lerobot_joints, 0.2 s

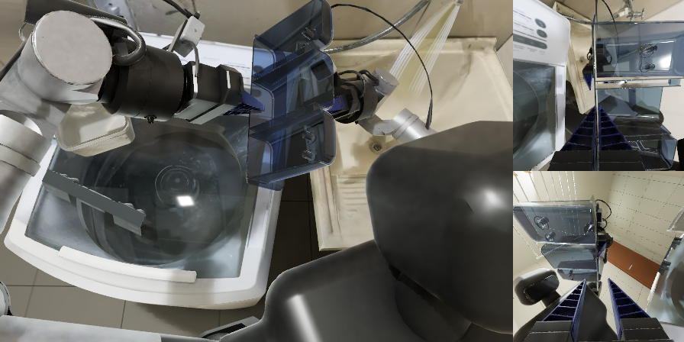R joints -42 -31 23 -70 -160 86 -121, 347 -17 486, -18 83 53, 34 56 -76, 43. L joints 62 132 90 -99 160 63 80, 348 62 546, 1 -81 -59, -34 -56 76, 7. Camera 65 175 988, 37 -15 -92, -34 -94 2
{"right_j1.pos": -42.3, "right_j2.pos": -31.3, "right_j3.pos": 23.0, "right_j4.pos": -70.1, "right_j5.pos": -160.3, "right_j6.pos": 86.2, "right_j7.pos": -121.2, "right_grip.pos": 42, "left_j1.pos": 61.7, "left_j2.pos": 132.4, "left_j3.pos": 89.9, "left_j4.pos": -99.0, "left_j5.pos": 160.3, "left_j6.pos": 63.5, "left_j7.pos": 80.2, "left_grip.pos": 6}

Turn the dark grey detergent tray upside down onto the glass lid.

{"right_j1.pos": -42.2, "right_j2.pos": -30.0, "right_j3.pos": 23.6, "right_j4.pos": -76.5, "right_j5.pos": -159.0, "right_j6.pos": 79.6, "right_j7.pos": -119.5, "right_grip.pos": 41, "left_j1.pos": 61.7, "left_j2.pos": 132.4, "left_j3.pos": 90.0, "left_j4.pos": -99.0, "left_j5.pos": 160.3, "left_j6.pos": 63.5, "left_j7.pos": 80.2, "left_grip.pos": 0}
